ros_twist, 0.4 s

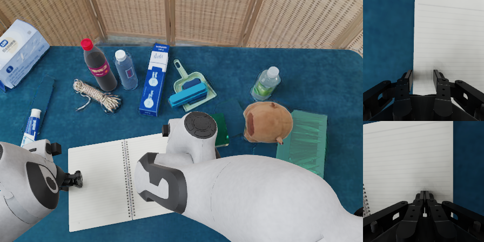R 447 37 24, -4 20 -98, 17 -96 -20, 1. L 373 335 22, 4 -13 -99, 29 -95 14, 35. Camera 233 1 855, 41 2 -91, 7 -100 1

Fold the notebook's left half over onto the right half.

right_twist: {linear: {x: 0.000, y: 0.000, z: 0.000}, angular: {x: 0.00, y: 0.00, z: 0.00}}
right_gripper: {position: 0.000}
left_twist: {linear: {x: 0.005, y: -0.003, z: 0.012}, angular: {x: -0.07, y: 0.23, z: -0.02}}
left_gripper: {position: 0.035}
